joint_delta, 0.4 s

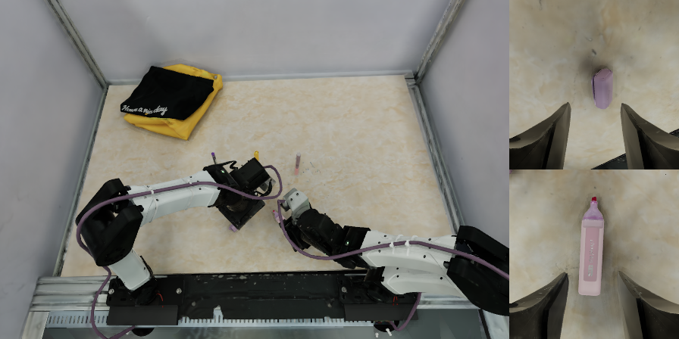R joints 60 61 14 5 16 13, 161 -95 35, 58 50 -64, 64 -76 -1, 46. L joints -53 97 62 -44 -6 -6, 192 66 52, 20 -12 -97, -73 -68 -6, 46. Camera -162 -26 962, 49 4 -87, 0 -100 -4

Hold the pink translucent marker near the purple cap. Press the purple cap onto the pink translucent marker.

R518549514573557519501 L510496474548525474501
